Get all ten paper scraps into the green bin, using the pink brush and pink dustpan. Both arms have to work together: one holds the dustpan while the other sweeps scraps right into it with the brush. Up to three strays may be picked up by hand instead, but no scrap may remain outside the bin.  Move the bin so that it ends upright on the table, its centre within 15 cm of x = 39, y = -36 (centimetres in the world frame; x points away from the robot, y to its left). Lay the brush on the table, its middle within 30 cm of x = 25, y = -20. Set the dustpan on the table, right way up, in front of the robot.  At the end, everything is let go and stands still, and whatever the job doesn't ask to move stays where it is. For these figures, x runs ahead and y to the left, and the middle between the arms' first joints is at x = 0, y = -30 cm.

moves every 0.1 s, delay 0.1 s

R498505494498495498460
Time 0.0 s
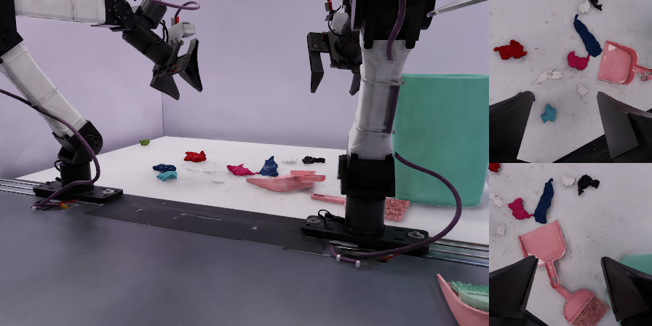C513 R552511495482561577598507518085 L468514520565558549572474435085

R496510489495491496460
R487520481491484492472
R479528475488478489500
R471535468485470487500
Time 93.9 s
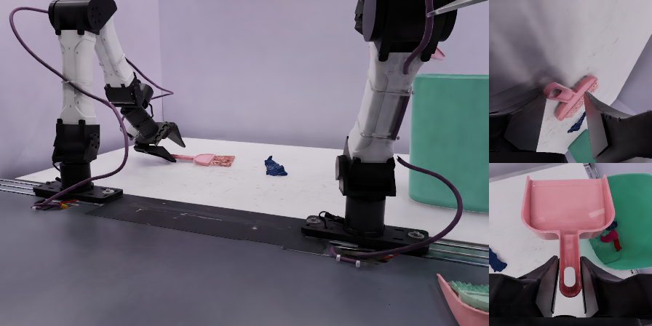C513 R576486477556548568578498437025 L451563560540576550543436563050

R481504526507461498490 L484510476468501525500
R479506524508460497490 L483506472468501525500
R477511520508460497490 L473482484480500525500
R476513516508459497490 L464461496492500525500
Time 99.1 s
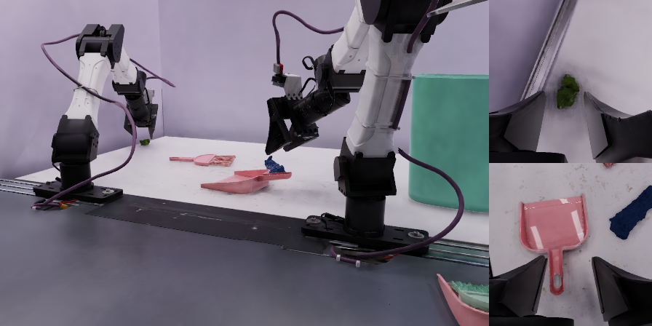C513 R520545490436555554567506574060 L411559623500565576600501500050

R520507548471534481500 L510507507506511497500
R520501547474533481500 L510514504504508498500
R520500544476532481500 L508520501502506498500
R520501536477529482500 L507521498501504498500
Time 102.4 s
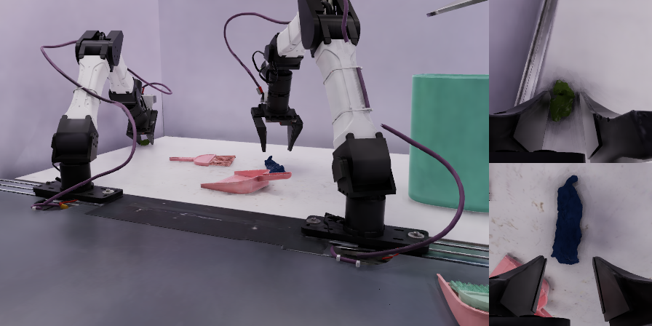C513 R524553530495594535599500515065 L413565625511560579599499487032

R496524515502512501500 L500499499499499500476
R497531513501509500500 L500499499499499500476
R499532510501506500500 L500499499499499500476
R500526507501504500500 L501497498
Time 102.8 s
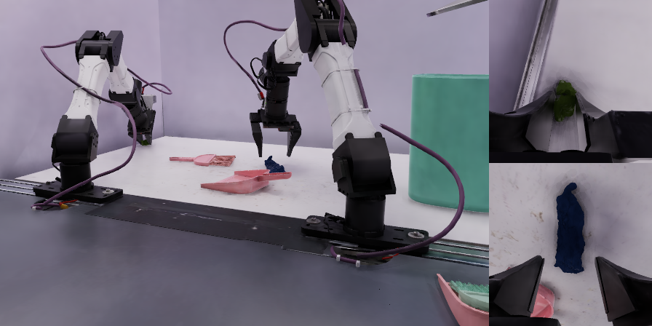C513 R522558532496594535600501508068 L413565625511560579599499487026

R501523504 L501495497498500500490
R502522501 L501486496
R503524498 L501476495496500500490
R503521497 L505457489497502500490
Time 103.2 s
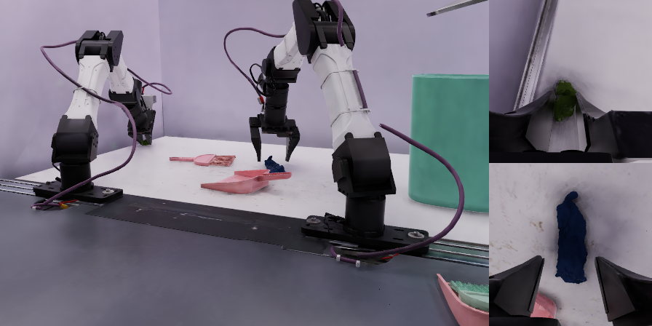C513 R522561533496593537600502506068 L413565625511560579599499487026

R503518497 L509437485500504500490
R503515498 L519426467504508500490
R503514498 L530420453508512499490
R503513498 L539429436507516499490
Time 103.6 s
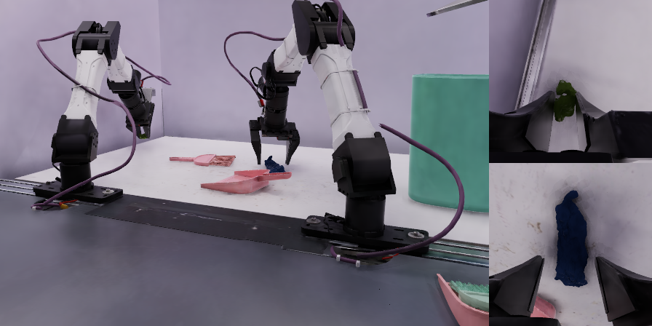C513 R522563533496593537600502506068 L413556617512565575599498486026

R504513497498501498500 L547441429505519499490
R503512497498501498500 L549451428503520499490
R502509498 L547458425502519499490
R502504499 L544460424501518499490
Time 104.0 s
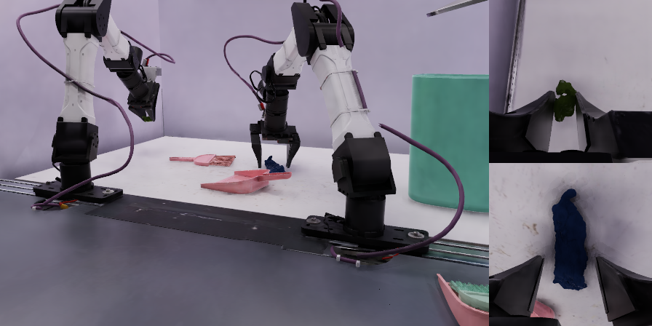C513 R522565533497593536600501506068 L423541599521563575597499474026

L543459423501518499490
R500498501 L543459423501518499490
R500498500 L541462423501518499490
L538467427500517499490
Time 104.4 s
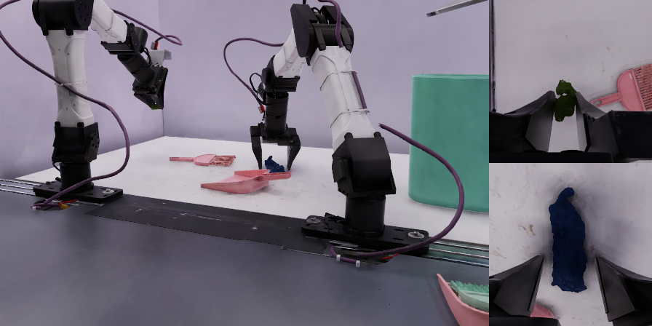C513 R523567533498593536600500505068 L437527574534562571591499458026

R500498500 L535470432500516499490
R500498500 L529477448500513499490
R500498500 L523483461500510499490
R500498500 L513493477500506499490
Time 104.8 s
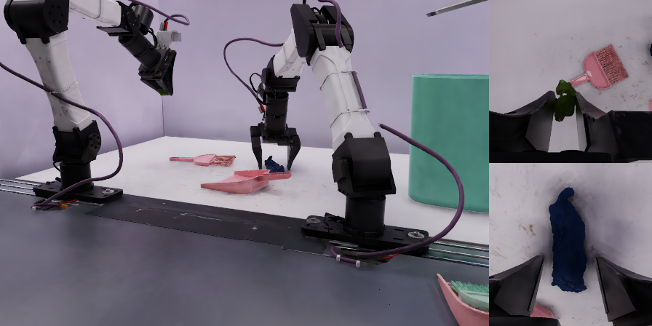C513 R523567533498593536600500505068 L448516555545559567583500445026

L507498488
L503499494
L503498496
L504497497
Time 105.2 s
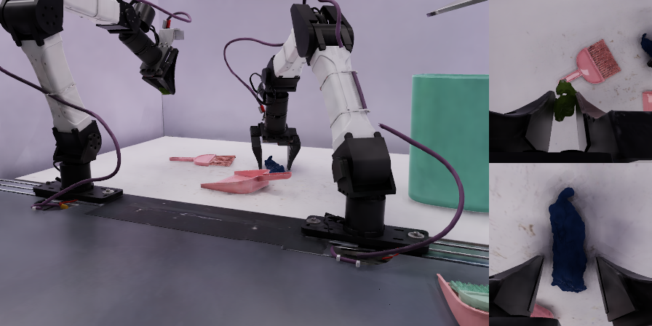C513 R523567533498593536600500505068 L450516552546560565582499442026

L504496497
L504496497
L503496498
L502497500
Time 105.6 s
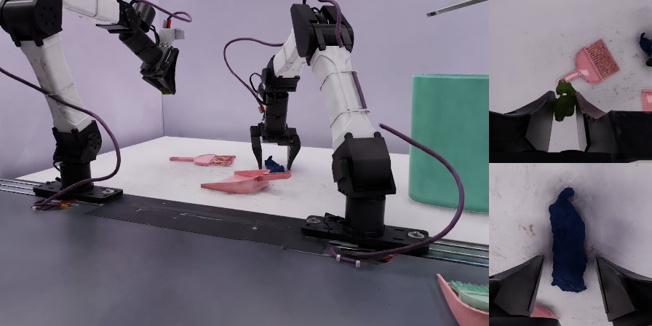C513 R523567533498593536600500505068 L450515551547560565581500442026

hold
hold
hold
hold
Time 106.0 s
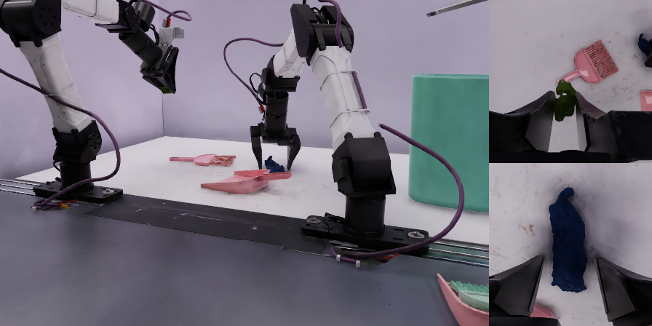C513 R523567533498593536600500505068 L450515551547559565581499442026

R500499500500500500460
R500499500500500500460
R500499500500500500460
R500499500500500500461
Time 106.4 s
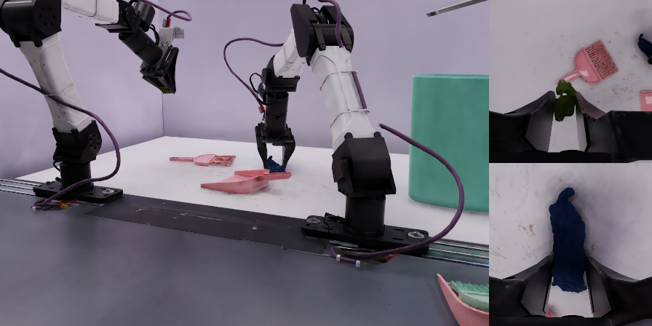C513 R523567533498593536600500505040 L450515551547559565581499442026

R500499500500500500461
R500499500500500500461
hold
hold
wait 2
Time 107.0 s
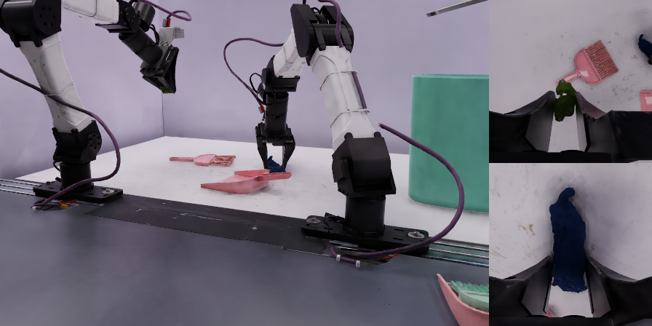C513 R523567532498594535600500505039 L451515551547559565581499442026

R500497499
R500495498499500500490
R501487496498500500490
R501478494497500500490
R503462494498501500490
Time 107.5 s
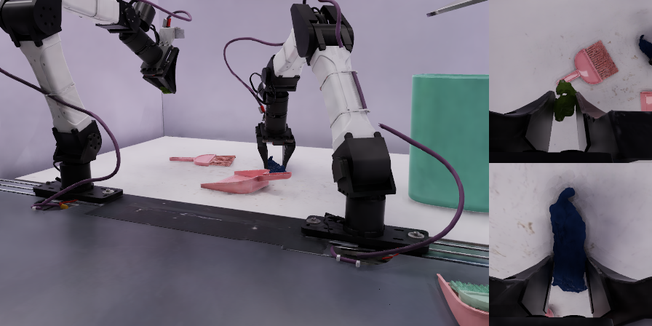C513 R523566531499594534600500505039 L451515551547559565581499442026

R505448495500502500490
R519436488502508500490
R533430481504513500490
R548431469504517499490
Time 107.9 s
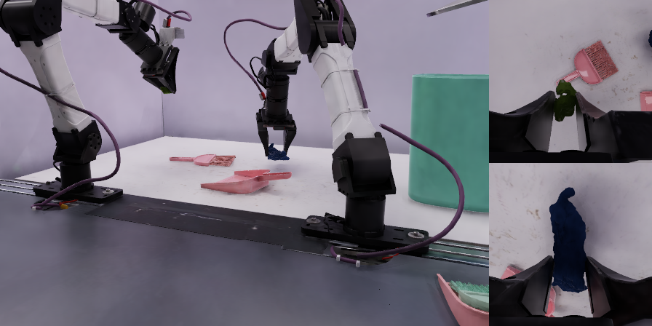C513 R523556530499595533600499504039 L451515551548559565581499442026

R559436463503520498490
R564445456500522497490
R561452454498521497490
R558456454496520497490
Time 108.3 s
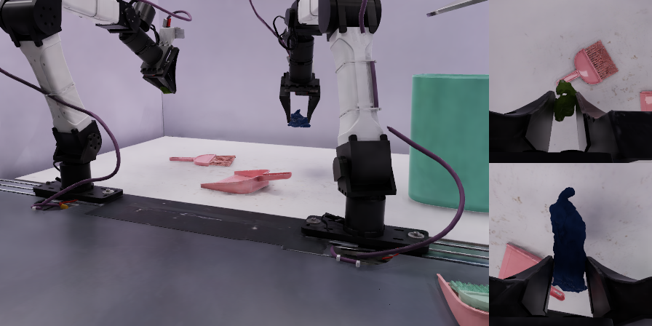C513 R540530521506592540599500485039 L451515551548559565581499442026

R557456453496520497490
R556452454497519498490
R556447456499519498490
R555444456500518498490
